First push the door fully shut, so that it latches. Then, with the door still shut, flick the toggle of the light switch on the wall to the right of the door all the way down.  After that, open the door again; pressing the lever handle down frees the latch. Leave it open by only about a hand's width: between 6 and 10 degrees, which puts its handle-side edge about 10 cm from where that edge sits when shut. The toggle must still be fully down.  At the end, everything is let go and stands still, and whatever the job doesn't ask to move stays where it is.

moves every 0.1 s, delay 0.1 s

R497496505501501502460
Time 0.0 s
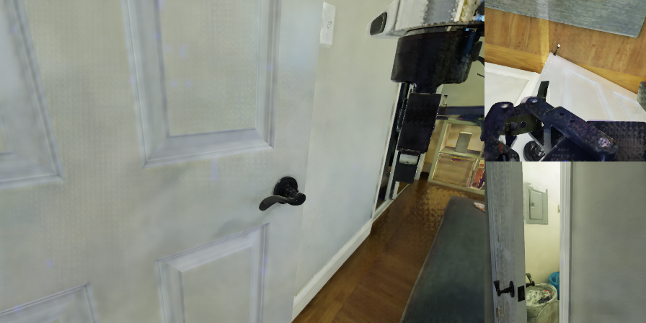C518 R555531328500600503444503417088e657421280

R493492509501503505460
R486482520503506510460
R480473530504509515460
R476465537504512518460
R475460540504513521460
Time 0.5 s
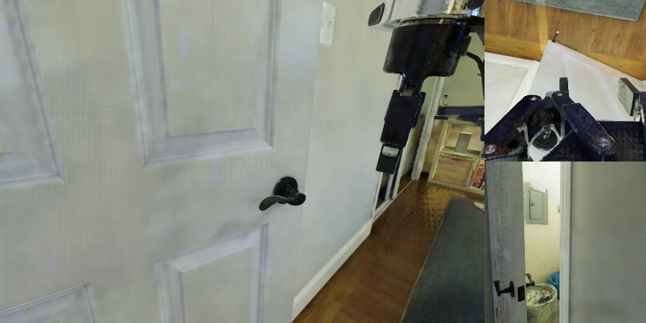C518 R551527333492599506441500420049e657421280

R474458542504514522460
R473458542505514522467
R473458542505515522477
R473458541505514521487
R473459542504514521500
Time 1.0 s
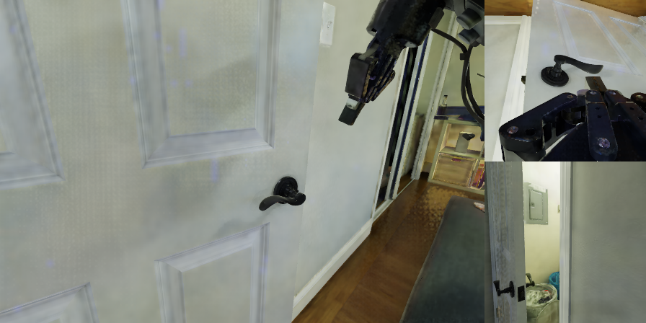C518 R540513348467593516430487430001e660421279

R473459543504514522500
R472460543504514521500
R472463543504514521500
R474471537502512517500
R478478532501510514500
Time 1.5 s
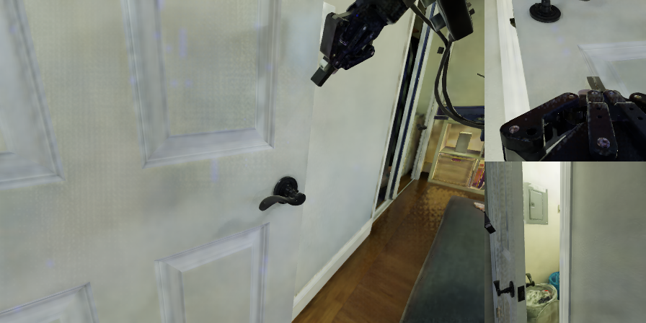C518 R531498363447580529425472440000e659421281

R481486528499509511500
R484490525498509510500
R486494522498507507500
R488496519499505505500
R490496518500504503500
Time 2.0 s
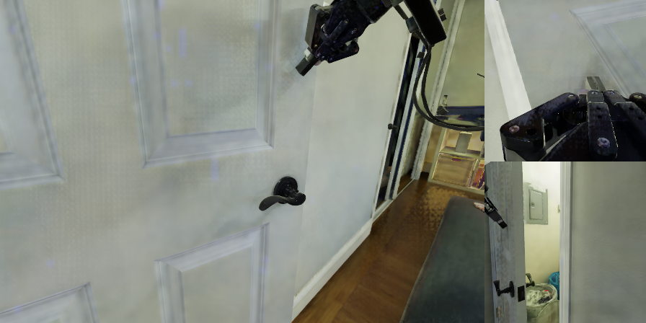C518 R526494370441573534423463447000e655421284

R490496517500503503500
R490496518500503502500
R490496518500503502500
R487496522500504503500
R485496525500505503500
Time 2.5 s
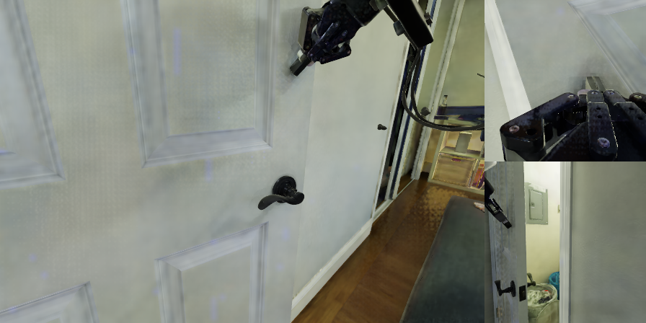C518 R524494374441572535423461450000e652422287

R482496530500506504500
R479496535499506504500
R476496539499506505500
R473496543499506505500
R471497545500507505500
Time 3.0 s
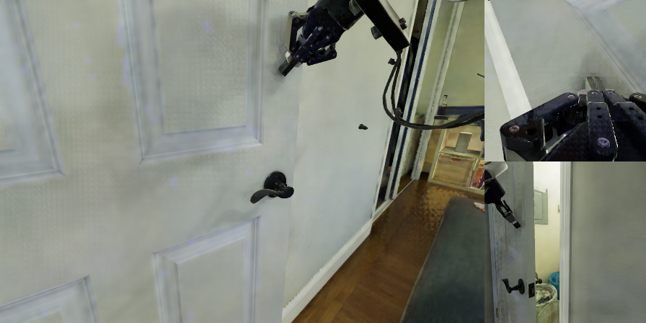C518 R519494381440571537421457456000e646423292

R469497546500507505500
R468497546500507505500
R467497546499506505500
R469497542499505505500
R471497539500505504500
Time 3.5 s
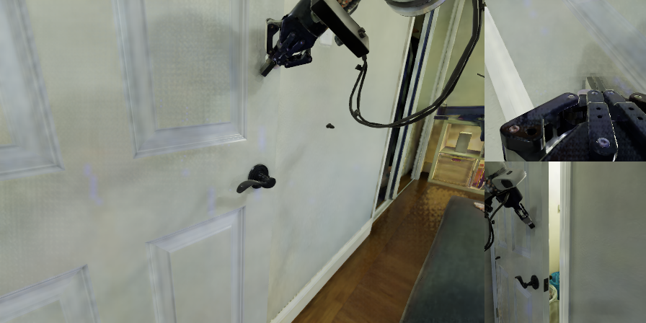C518 R510494394440569540421452462000e637427301

R475497534500504504500
R478496529500504503500
R480496524500503502500
R482496520500502502500
R484497518
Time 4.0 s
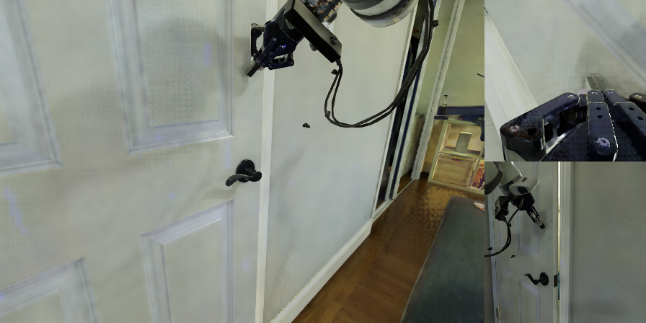C518 R502494403438567542421449466000e630432308

R485497517500502501500
R486498516
R486498517
R488498515
R488498515499502500500
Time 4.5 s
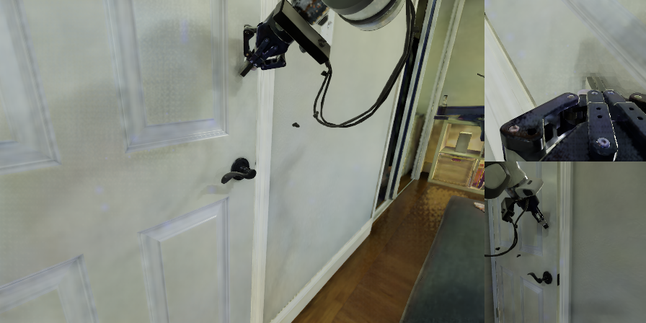C518 R499494407438566543422448467000e627435310

R489498514
R490498513
R492498511
R492498511
R490498514
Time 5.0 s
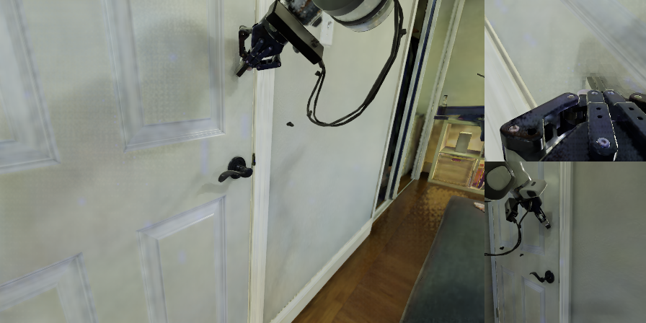C518 R497494409438566542422447468000e625436312

R489498515500502500500
R489498515
R489498515
R489498515
R489498515
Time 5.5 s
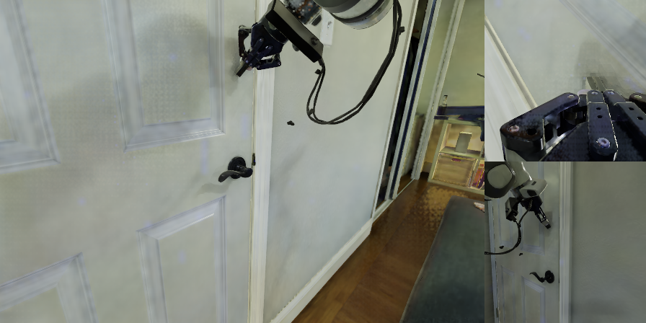C518 R497494409439567542421447469000e626436312

R489498515
R489498515
R489498515
R489498515
R496497509
R503496502
R522490496501502504500
R542484490499504506500
R564475494496506510500
R580467497495506511500
R586461512496508513500
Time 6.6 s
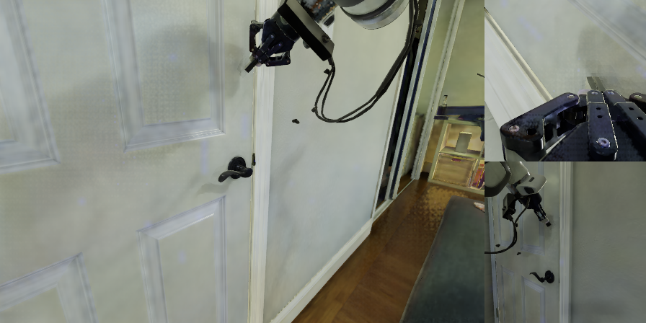C518 R505490410435563543425439475000e631433310

R585459524497509514500
R578460534498510515500
R571462540498510516500
R566462543497509516500
R562461544496508517500
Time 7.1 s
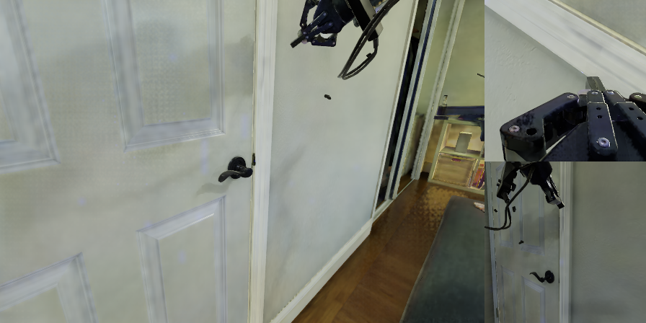C518 R534475424430551550437423489000e644426303

R558456547496508518500
R557453550497508519500
R555453553498508520500
R553455556499508520500
R545460557500507520500
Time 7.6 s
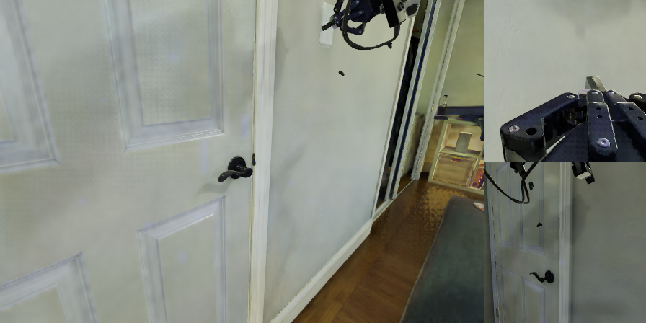C518 R559461444428537559456410503000e649425304

R537465559501506519500
R529471562502506519500
R525474565503506519500
R521476567504506519500
R520476567505506519500
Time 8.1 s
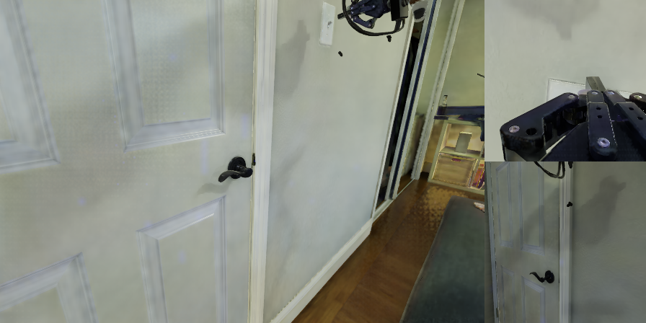C518 R575450464429520567479402507000e650428312

R515479557505504516500
R511482546505503512500
R505485530505501508500
R501487518504500505500
R499489510504499503500
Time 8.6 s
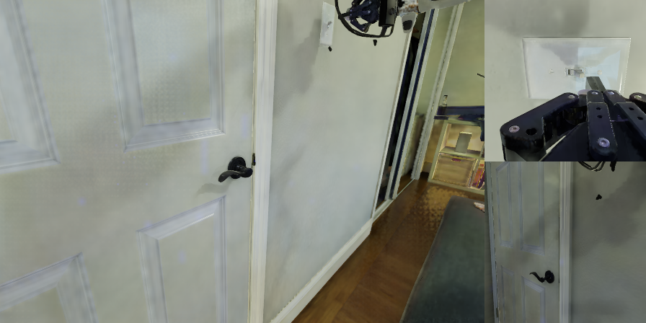C518 R580446480431508572495400506000e649434324

R499490506503499502500
R499491505503499502500
R499492504503499502500
R500495504
R501498503
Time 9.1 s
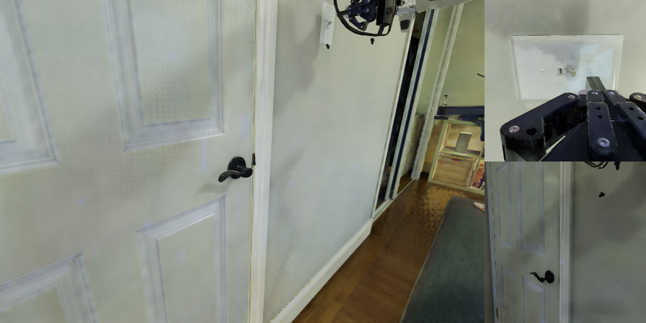C518 R580444481431505572497400504000e649435325

R502499502
hold
hold
hold
hold
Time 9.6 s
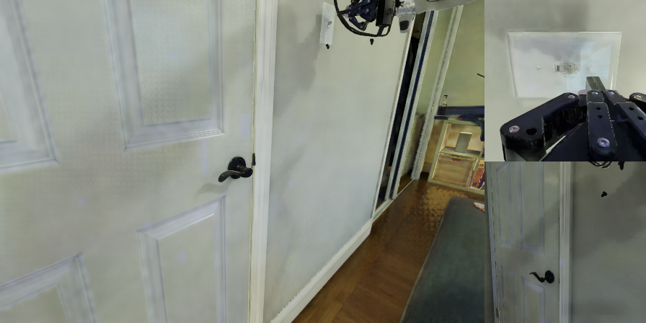C518 R580444482430503572498400502000e649436326

hold
R497501500
R494501501
R493501502
R491501503
R489502504
R491502504
R490502505
R490502506
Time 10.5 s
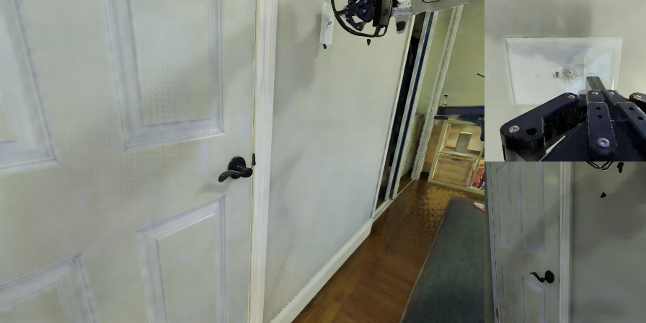C518 R578444483429503571498400502000e648437327

R492502506
R492502506
R493502507
R494502508
R494502508499502498500
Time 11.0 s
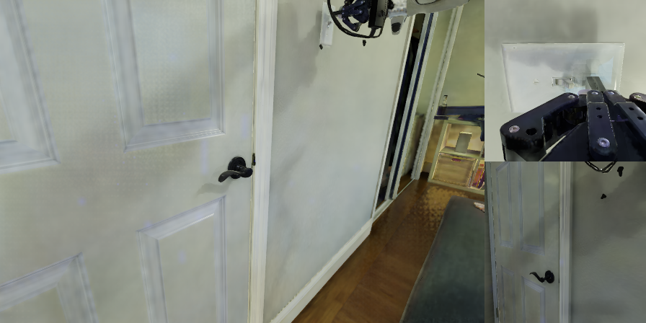C518 R575444484429502570499400501000e647438329

R494502508498502498500
R494502509498503498500
R494502509498503499500
R494502509497503499500
R500500500500500500500
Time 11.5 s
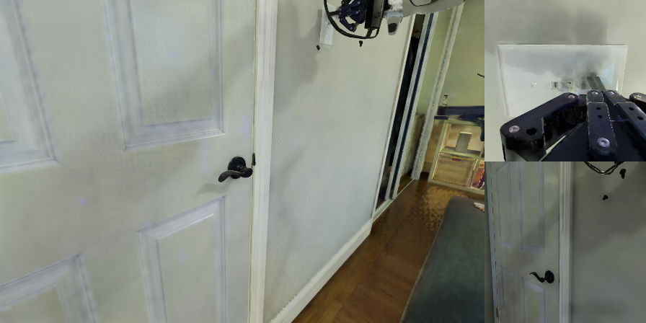C518 R574443485429501570498400500000e646440331

hold
R500500499
hold
R501504500498501499500
R502508501497502499500
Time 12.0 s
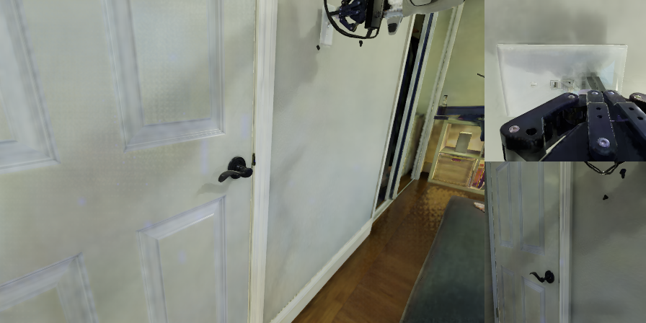C518 R574443485429501570498400500000e646440331

R503510500497502499500
R503513500497502499500
R504515499497502499500
R504517498497502499500
R504518497498502499500
R504518496498502499500
R504519495498502498500
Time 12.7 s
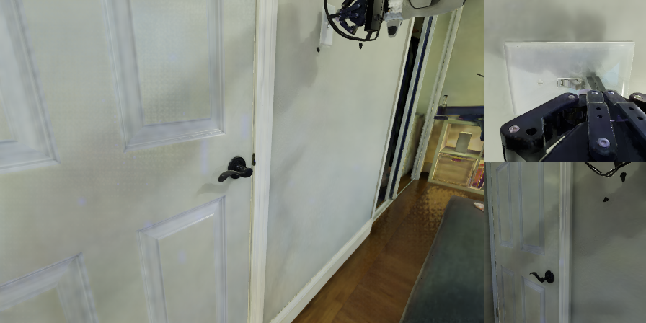C518 R574445486429501571499400501000e646440331

R504522494497501497500
R505525493497501497500
R506527492497501497500
R508527488497501497500
R509524485497500498500
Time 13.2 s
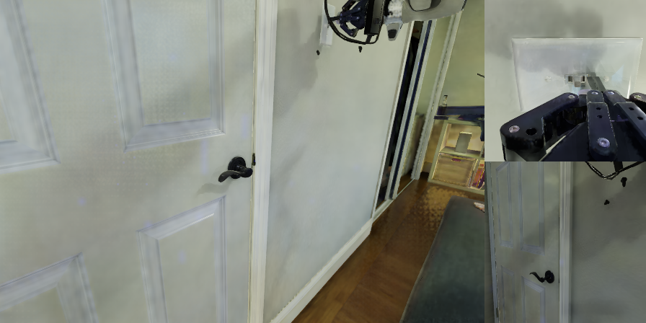C518 R575448486430501571499400501000e647440331

R512518481
R514520477498500498500
R511524471495499495500
R507525466493498493500
R501531452489497488500
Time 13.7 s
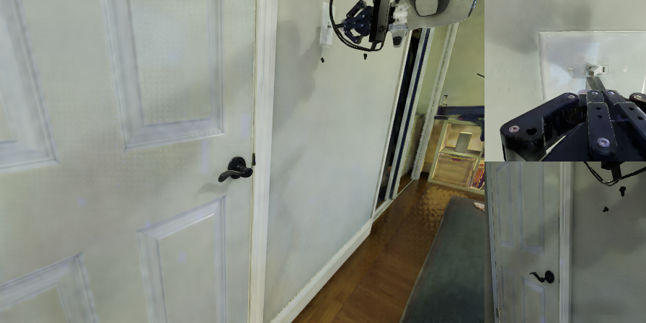C518 R579454484431503572498400502000e648437328

R498538439485496485500
R485544425482496483540
R473547416482497482540
R461548411483498482540
R455547410485499482532
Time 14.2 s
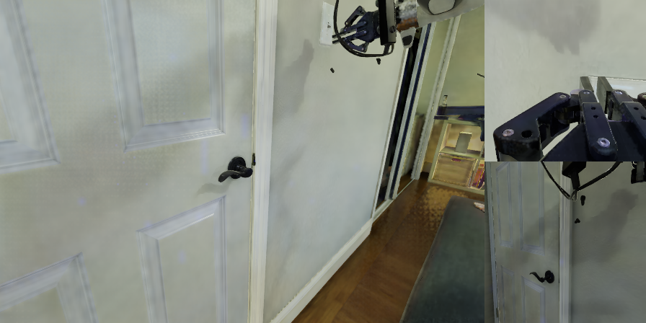C518 R572467466428525565481403516018e649431318

R455546411486499482522
R456545414487500483512
R458543417488500484500
R459542419489500484500
R460540422490500485500
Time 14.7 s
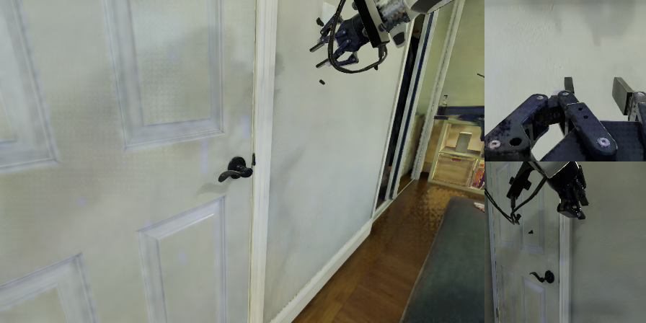C518 R549485436432550554460413530045e645427307

R476526444493502489500
R477523446494502490500
R490513464496503493500
R480521456495502493500
R469530447494502493500
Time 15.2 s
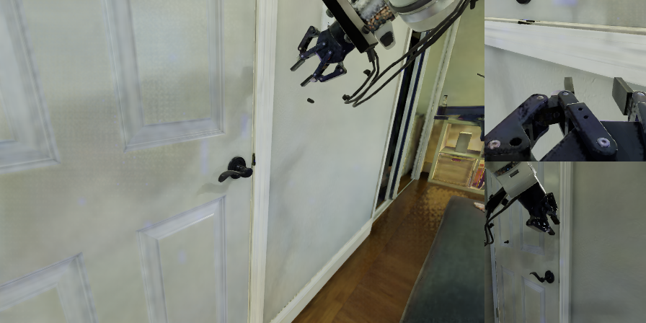C518 R535497416440565546447424538045e642427303

R459542440493501495500
R452551439492501497500
R452557449493502500500
R453559459494503503500
R454562469496504506500
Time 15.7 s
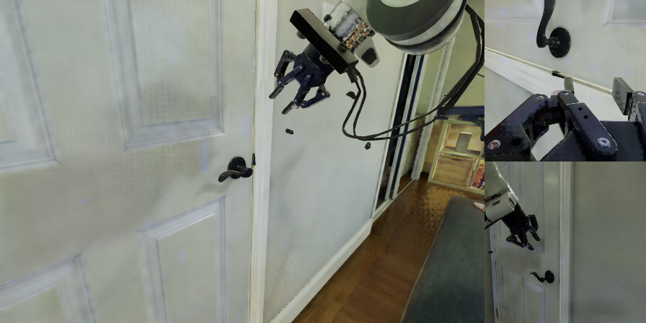C518 R519515395445574538441433545045e636429304

R453564475497505509500
R456560481498505510500
R457555484498505511500
R464539490499504510500
R470524495499504509500
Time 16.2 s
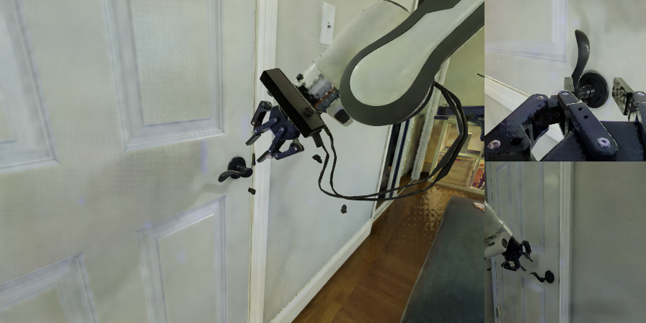C518 R506541385442573536448432552045e621438310

R478507497500503508500
R483496498500502507500
R487490497500501506500
R489488495500501505500
R491489495500501505500
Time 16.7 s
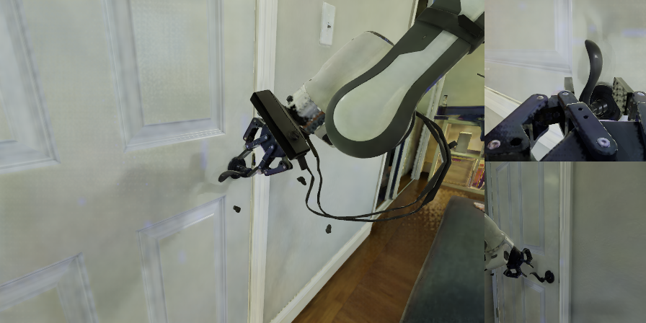C518 R501547385440571537451431553045e615444313

R492490495500501504500
R494493495500501503500
R496495496
R498497497
R499499498
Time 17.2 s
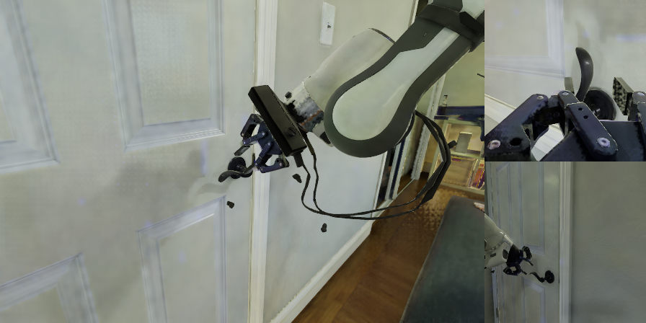C518 R499545384438569538454429554045e615444313

hold
hold
R502500501
R502500502
R502500501
